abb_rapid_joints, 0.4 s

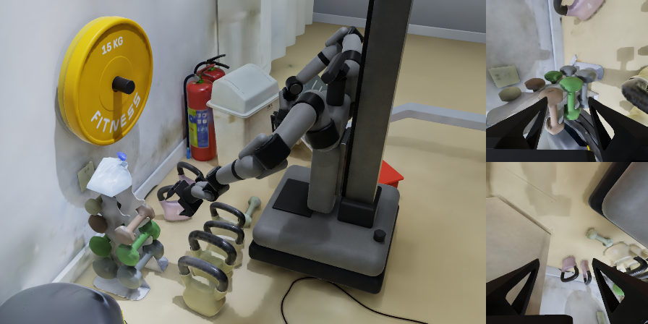R joints -95 76 -118 -113 -101 -31 2, 268 -282 272, 23 13 -96, -49 87 0, 89. L joints -66 76 -91 -108 0 20 -1, 443 318 290, 70 -3 -71, -71 2 -70, 70. Camera -276 1480 1393, 31 -77 -56, -93 -37 0
T_ROB_R: MoveAbsJ [-94.8,75.7,-118.3,-112.5,-101.4,-30.7,1.6], vmax, fine, tool0;
T_ROB_R: g_MoveTo 88.9;
T_ROB_L: MoveAbsJ [-65.8,75.8,-91.5,-108.3,0.1,19.5,-1.4], vmax, fine, tool0;
T_ROB_L: g_MoveTo 69.6;

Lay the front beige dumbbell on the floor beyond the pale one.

T_ROB_R: g_MoveTo 90.0;
T_ROB_L: MoveAbsJ [-55.7,73.8,-81.2,-85.7,-3.6,0.9,9.4], vmax, fine, tool0;
T_ROB_L: g_MoveTo 70.0;
